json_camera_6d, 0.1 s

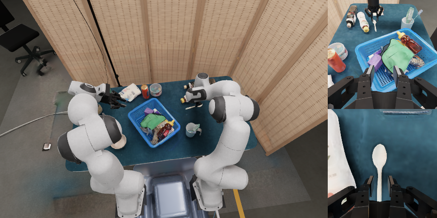R 257 -45 1423, 1 52 85, 31 81 -50, 26. L -269 -41 1169, 77 25 59, 12 84 -52, 35. Camera 1248, -2 -53 -85
{"right": {"position": [0.257, -0.045, 1.423], "rotation": [0.951, -0.270, 0.153, 0.310, 0.808, -0.502], "gripper": 0.026}, "left": {"position": [-0.269, -0.041, 1.169], "rotation": [0.627, -0.475, -0.618, 0.122, 0.843, -0.524], "gripper": 0.035}}

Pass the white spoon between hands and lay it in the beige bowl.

{"right": {"position": [0.254, -0.038, 1.442], "rotation": [0.953, -0.265, 0.147, 0.302, 0.809, -0.504], "gripper": 0.026}, "left": {"position": [-0.269, -0.041, 1.169], "rotation": [0.626, -0.475, -0.618, 0.123, 0.843, -0.524], "gripper": 0.035}}
